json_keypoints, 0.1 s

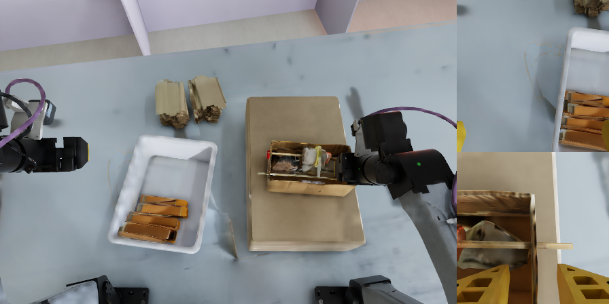R 281 -283 212, 42 -3 -91, -6 -100 0, 32. L 276 356 317, 48 1 -88, 1 -100 0, 93. Camera 3 -1 858, 45 1 -89, 0 -100 -1
{"right": {"points": [230.8, -279.8, 321.4, 282.1, -257.2, 212.2, 279.2, -308.8, 212.4]}, "left": {"points": [218.3, 355.2, 422.4, 276.7, 299.4, 317.2, 275.1, 412.4, 317.2]}}

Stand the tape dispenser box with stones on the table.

{"right": {"points": [230.7, -280.0, 321.3, 281.8, -259.5, 212.0, 279.1, -306.9, 212.2]}}
